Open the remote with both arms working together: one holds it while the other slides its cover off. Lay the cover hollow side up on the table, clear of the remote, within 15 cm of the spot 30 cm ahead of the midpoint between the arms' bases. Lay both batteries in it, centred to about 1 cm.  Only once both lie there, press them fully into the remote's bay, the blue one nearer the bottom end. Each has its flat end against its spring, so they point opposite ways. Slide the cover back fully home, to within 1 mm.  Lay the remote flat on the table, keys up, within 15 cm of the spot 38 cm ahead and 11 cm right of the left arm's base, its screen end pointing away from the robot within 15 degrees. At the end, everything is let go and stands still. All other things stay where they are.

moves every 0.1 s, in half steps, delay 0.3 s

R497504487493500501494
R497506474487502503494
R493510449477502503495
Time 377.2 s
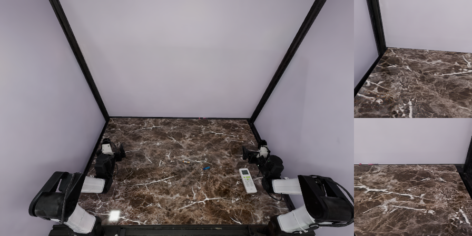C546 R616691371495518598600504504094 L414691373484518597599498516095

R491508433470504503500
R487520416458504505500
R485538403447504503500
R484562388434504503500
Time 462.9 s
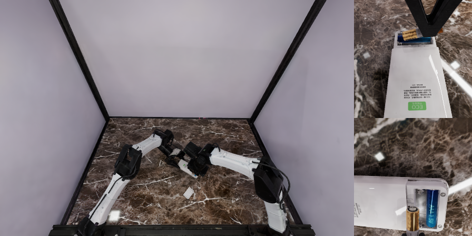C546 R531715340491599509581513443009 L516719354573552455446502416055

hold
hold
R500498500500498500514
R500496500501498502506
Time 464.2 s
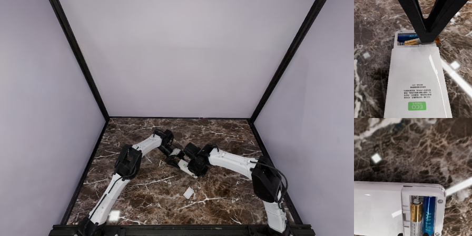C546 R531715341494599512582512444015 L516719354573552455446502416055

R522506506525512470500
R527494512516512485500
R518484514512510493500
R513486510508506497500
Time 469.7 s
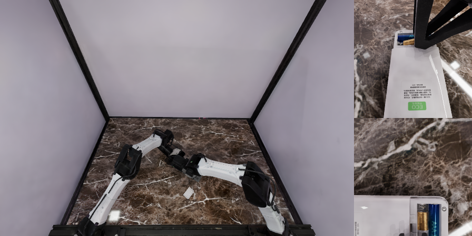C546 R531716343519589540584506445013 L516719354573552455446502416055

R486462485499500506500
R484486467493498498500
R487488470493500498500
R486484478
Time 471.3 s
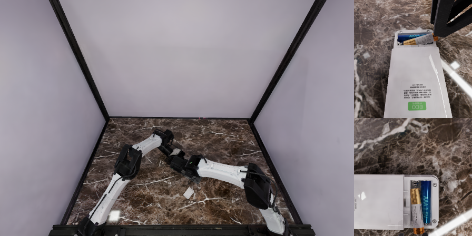C546 R530713338519591536584504445014 L516719354573551455446502416055

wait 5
R503506500500500497493
R506514495498500494493
R508524494497500492500
R509530493495500491500
R507524492497500492500
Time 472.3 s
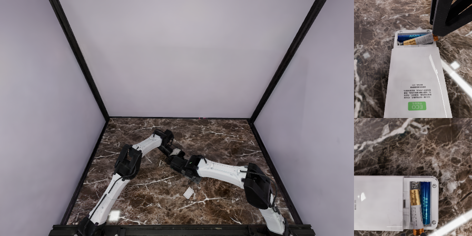C546 R530714338520591536584503445004 L516719354573551455446502416055

R505516493498500494500
R505514496
R507516499
R508516504497500500500
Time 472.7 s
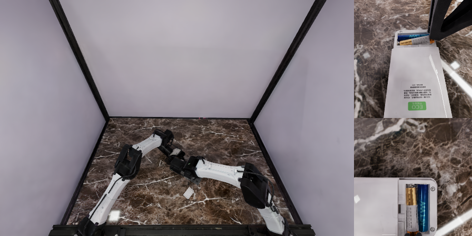C546 R531716338523591536584501446004 L516719354573551455446502416055

R509518508
R511520511
R514520512
R514522515497500500500
R514522517
R517522515
R517522515
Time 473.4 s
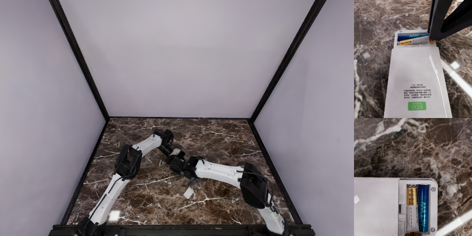C546 R531716338523590536584501446004 L516719354573551455446502416055

R517524512497502500496
R517524512
R517524512
R518522506
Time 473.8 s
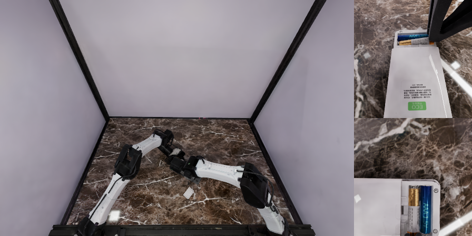C546 R531716339522590537584501446002 L516719355573551455446503416055

R517518505
R512516499
R511514494
R511514494
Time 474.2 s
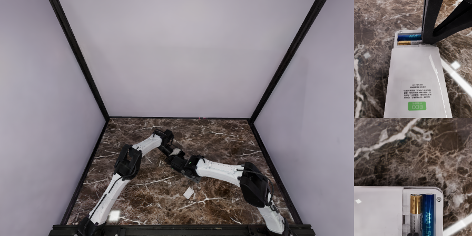C546 R531717341521590537584502446000 L516719355573551455446503416055

R511514494
R512514496
R512514496
R511514494
R511514494
R511514494
R511514494
R504502499498500501500
R497488502502500503500
R495470504505500506500
R492452506507500512500
R491436507510500515500
R486418508512500519500
R485420504511498517500
R486430501510498515500
R489444499507498512500 L502500503
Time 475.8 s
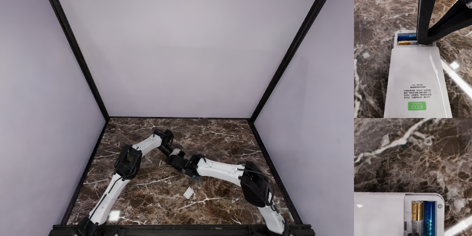C546 R532717342520590538584504446000 L516719354573552454446501416055

R490456497505498509500
R492460496503498508500
R492460496505498506500
R492462496505498506500
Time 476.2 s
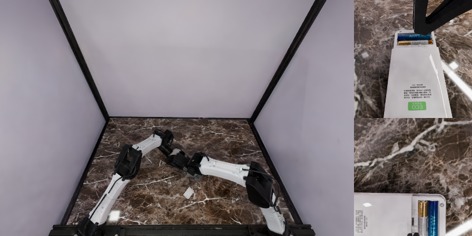C546 R531712343517590540584508446000 L516719354572552454446501416055

R493468498504498505500
R496482498
R498496497
R496502498
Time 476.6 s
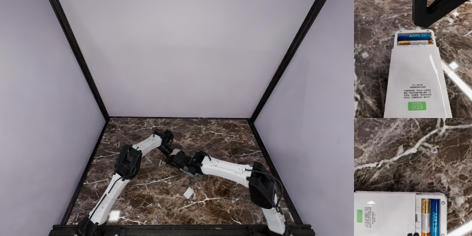C546 R530708343514590542583512446000 L516719354572552454446501416055

R496502498
R496502498
R494502499
R494502499
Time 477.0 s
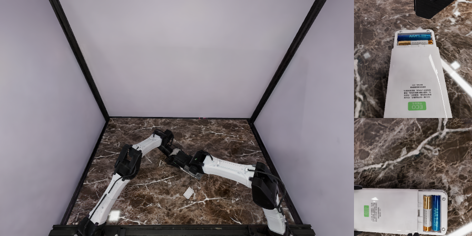C546 R530707343513590542583513446000 L516719355573551455446503416055

R494502499
R497506500
R500506500
R501506502
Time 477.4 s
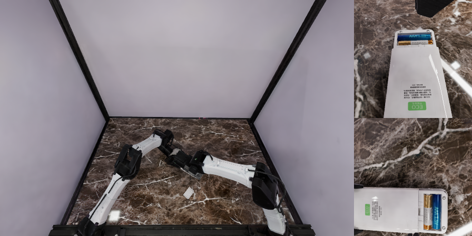C546 R530706343513590542583513446000 L516719355573551455446503416055

R501506502
R504504499500500500540 L499500498498500501526
R508500497500500500540 L500500497498500501526
R511496491499500498540 L494492502498500501521
R520490487499498498540 L486484508
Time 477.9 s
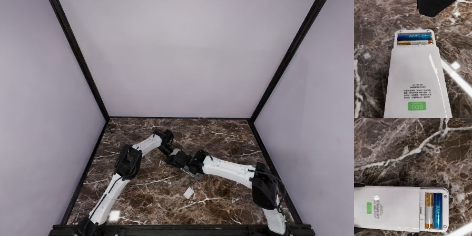C546 R530706343513590543583513447004 L516719355573551455446503416057

R523490484494484499540 L475472514
R525488483490468500529 L469458519501500502500
R521490488488438504510 L463450524499492508500
R512492499486414511500 L459452522497486515500
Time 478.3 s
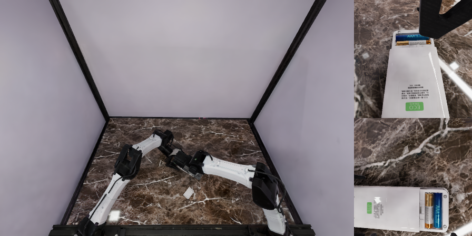C546 R530706343513590542584513447069 L516719354573551454446501416080

R502502509494386515500 L463448508494470528500
R490508516501366517500 L475434497492456539500
R477510516518352519500 L485422491492432542500
R465506517531346524500 L502414506498412540500
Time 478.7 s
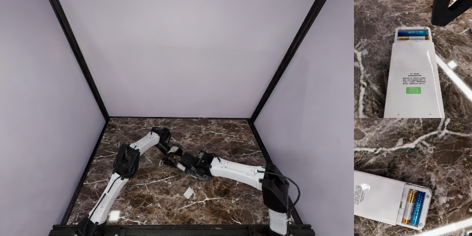C546 R535707340506592539596506471088 L511716356571554455448497414080

R460498516544352524500 L511424504495390529500
R456488519554362526500 L518430514494374518500
R454478519555384528500 L520432522485360494500
R458472515551404526500 L522424534482352474500
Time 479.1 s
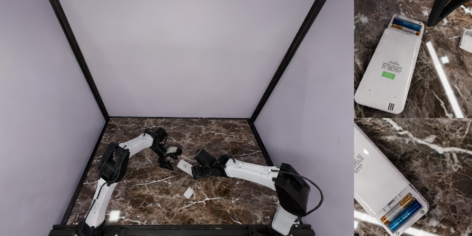C546 R539712340480592534594508532088 L505709349567567469477479405080

R461466512540434525500 L522416538475352449500
R465462507527458522500 L522404538470352427500
R472462504517476522500 L524392537466362405500
R480468500510486520500 L523382536462370387500
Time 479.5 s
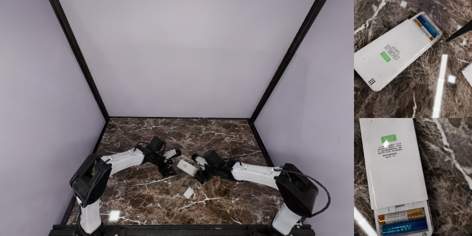C546 R538715342459584534566502575088 L504706341569573500533469411080

R485472497506490518500 L522372534459386372500
R489476496504492518500 L519364534457400361500
R489478496501494514500 L516360533462418360500
R492484499501496512500 L512362531464432360500
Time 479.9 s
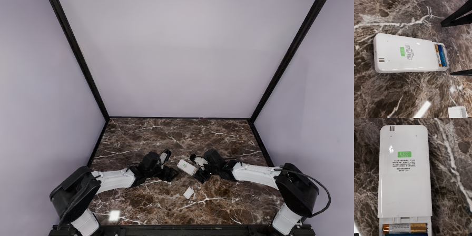C546 R535714343452580535557497582088 L504704338575558532565442451080

R493492501501498507500 L505382526470450381515
L499396521477464396515
R502504499 L496404521491474423510
R503504500 L498416520500482444500
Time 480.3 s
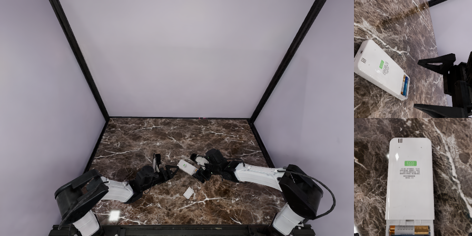C546 R534711343446576535554499584088 L506697337581528552538408491082

R504504499 L497436515506488465500
R504504499 L498450514506492475500
R504504499 L497460512506492482500
R503504500 L499466511506494485500
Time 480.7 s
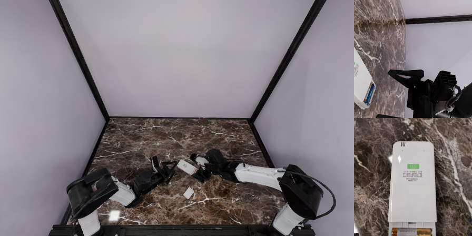C546 R533710343445576535554500584088 L506689339580509560509400503094

R503504500 L497470510507494489500
R503504500 L501476507507496492500
R503504500 L502484506505498493500
R503504500 L502490503
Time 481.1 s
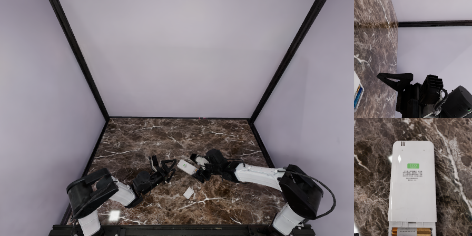C546 R533710343445576535554500584088 L506686340579504561503400503094

L504494502
L504494502
L504494502
L503494500
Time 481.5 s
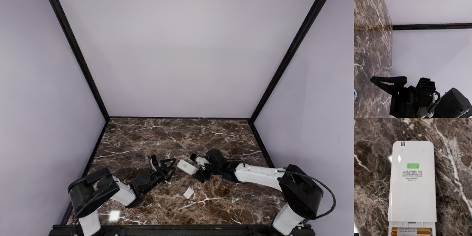C546 R533710343445576535554500584088 L505685340578501563500400501094

L503496500
hold
hold
hold
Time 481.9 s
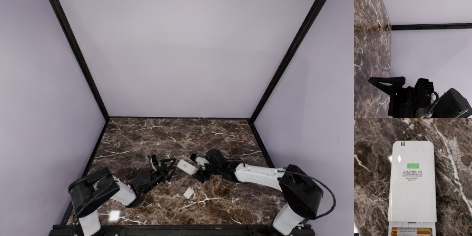C546 R533710343445576535554500584088 L506684340578500563500400500094

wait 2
R491518505
R482532509
R477540513
R477532516
R470516521504502505500
R467502523506502508500
R466500524507500509500
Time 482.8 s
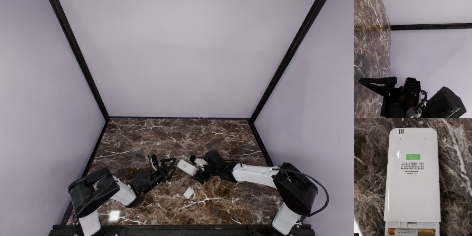C546 R534716342447579533554501584088 L506684341578500563500400500094

R463498524507500509500
R461492525509500508500
R462494522506500508500
R462500520506500508500
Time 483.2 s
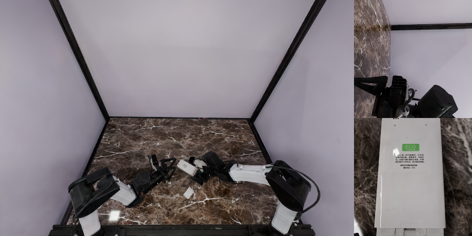C546 R534721343448579532554501584088 L506684341578500563500400500094

R467500516505500506500
R470500511504498505500
R474500505
R477500503
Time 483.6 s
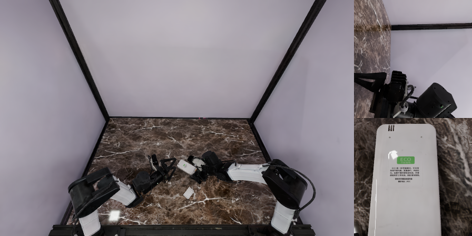C546 R532721345447578534555500584088 L506684341578500563500400500094

R477500503
R477500503
R480500500
R489500499
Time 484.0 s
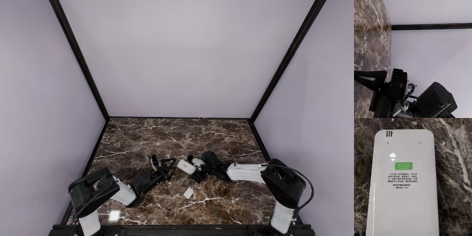C546 R531721346447577535555500584088 L506684341578500563500400501094

R496500498
hold
hold
R498502501500502500460
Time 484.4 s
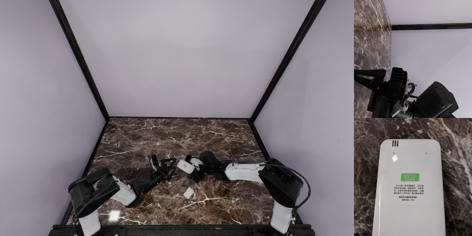C546 R528721347445576535554500584088 L506684341578500563500400501094

R498502501500502500460
R500502500500500500471
R504502499499500498491
R504490499499500498492
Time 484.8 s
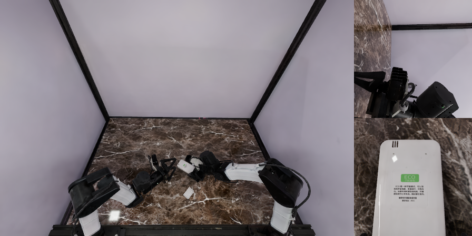C546 R528721347445576535554500584065 L506684341578500563500400501094

R504478499500500500492
R503458498498504504490
R502436499496506508490
R498416497488516527490
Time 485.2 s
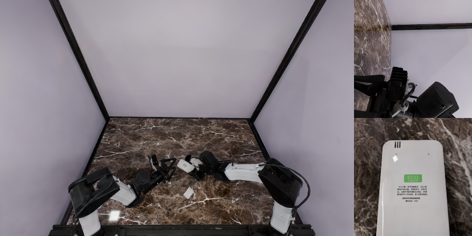C546 R528721347446576535554500584055 L506684341578500563500400501094

R492396499483526544490
R480382500472538575490
R478386494460546595490
R478394492445546612490
